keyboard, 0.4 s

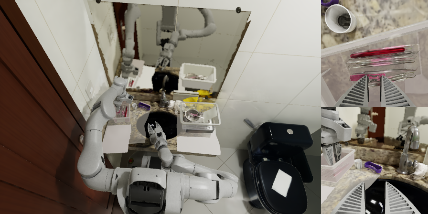R -26 1202 660, -27 37 89, 96 0 29, 41. L -297 1276 834, -20 98 3, -17 0 -99, 26. Camera 1303, 2 83 56, 100 -2 0

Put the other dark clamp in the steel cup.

R> x1 L> d5 r23 s1 x5
